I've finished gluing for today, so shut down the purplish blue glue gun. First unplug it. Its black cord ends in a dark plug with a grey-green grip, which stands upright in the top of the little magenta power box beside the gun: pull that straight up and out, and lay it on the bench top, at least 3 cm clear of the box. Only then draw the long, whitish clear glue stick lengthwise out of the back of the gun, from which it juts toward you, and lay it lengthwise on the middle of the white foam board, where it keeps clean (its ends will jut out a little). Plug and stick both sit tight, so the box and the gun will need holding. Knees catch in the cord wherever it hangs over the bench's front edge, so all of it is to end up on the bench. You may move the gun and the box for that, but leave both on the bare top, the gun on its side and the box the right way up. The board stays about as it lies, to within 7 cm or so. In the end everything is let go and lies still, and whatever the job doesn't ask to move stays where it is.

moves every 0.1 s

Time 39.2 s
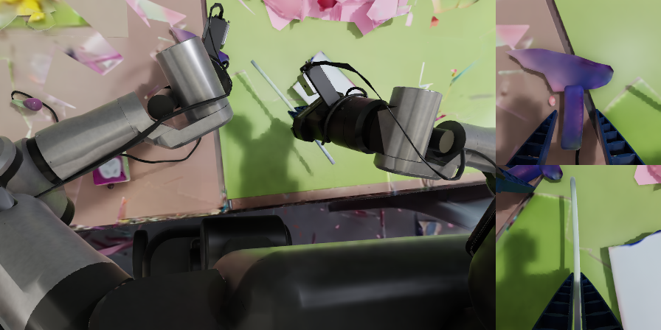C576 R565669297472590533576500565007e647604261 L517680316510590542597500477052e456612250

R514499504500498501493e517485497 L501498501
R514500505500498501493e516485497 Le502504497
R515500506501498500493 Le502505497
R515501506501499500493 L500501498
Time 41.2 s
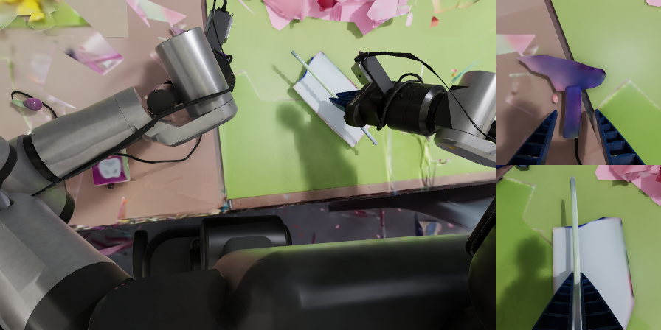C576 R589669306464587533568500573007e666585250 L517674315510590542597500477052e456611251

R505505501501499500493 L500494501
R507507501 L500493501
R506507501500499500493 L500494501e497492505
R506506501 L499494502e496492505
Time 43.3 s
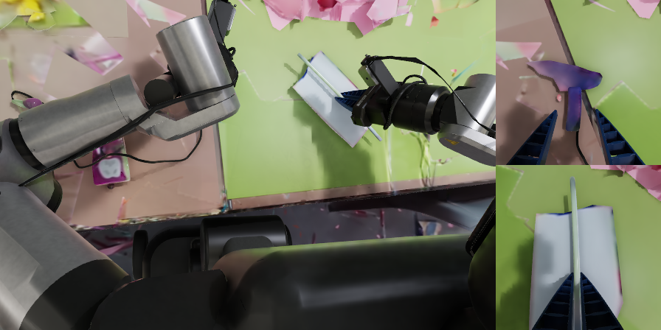C576 R595675308461586534565499576007e667584248 L517667316510590542597500477052e454606254

hold
R500502499
R500503499
R499503500500500500540
R499501500500500501540
R499501499499500501534
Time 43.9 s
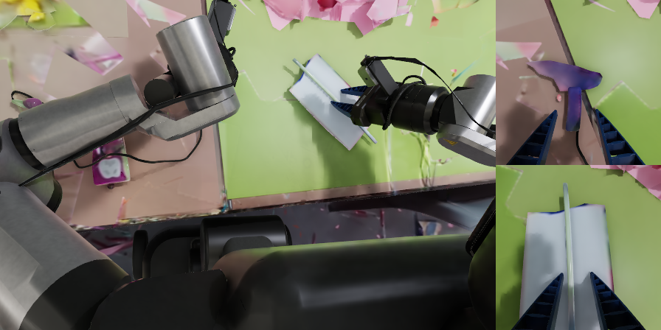C576 R595675308461585534565500576036e667584248 L517667316510590542597500477052e454606254

R500501499499500500514
hold
hold
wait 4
R500485500
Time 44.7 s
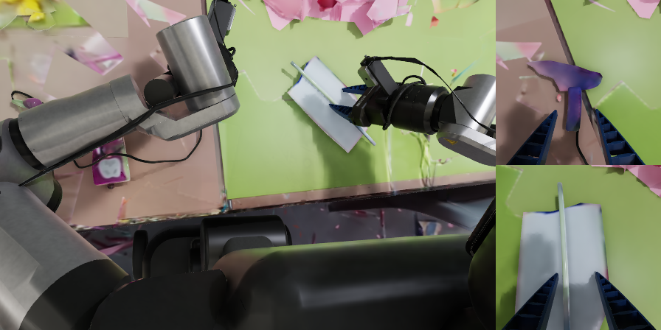C576 R595676308461586533565500576049e667584248 L517667316510590542597500477052e454606254

R500470500
R500460503
R500459504
R500475504
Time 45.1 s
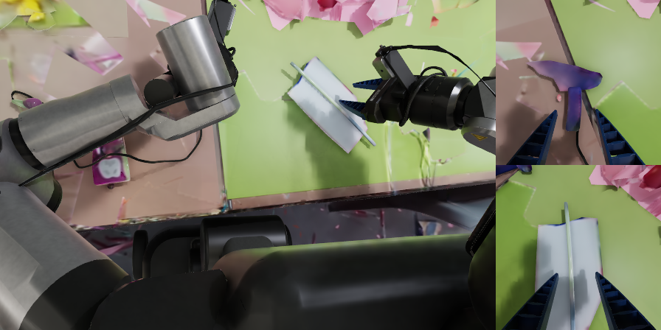C576 R595662307461586532565501576049e669575247 L517667316510590542597500477052e454606254

R501489504
R501498501
R501498501
R501498501
R501499501
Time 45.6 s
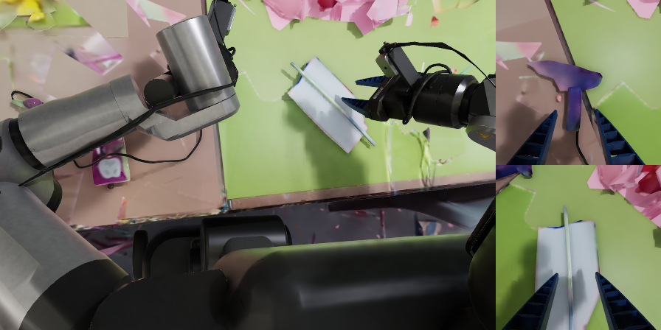C576 R595661308461586533565501576049e669574247 L517667316510590542597500477052e454606254

R500499501
hold
hold
hold
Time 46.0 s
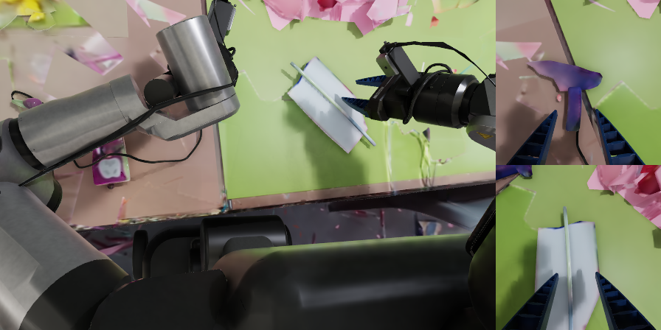C576 R595661308461586533565501576049e669574247 L517667316510590542597500477052e454606254

hold
hold
hold
hold
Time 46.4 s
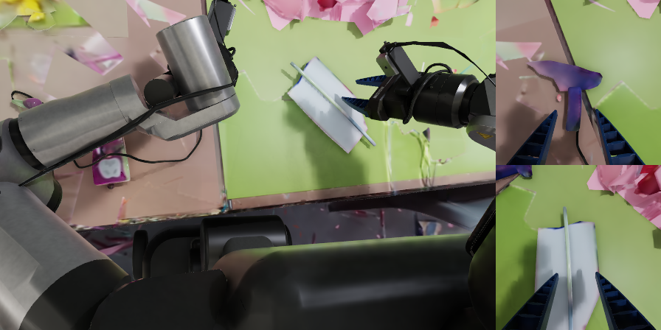C576 R595661308461586533565501576049e669574247 L517667316510590542597500477052e454606254

hold
hold
hold
hold
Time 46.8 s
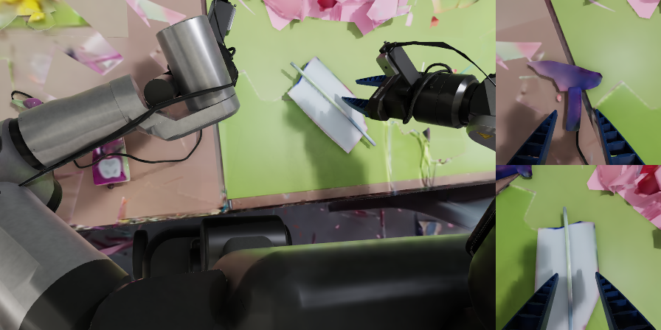C576 R595661308461586533565501576049e669574247 L517667316510590542597500477052e454606254

done
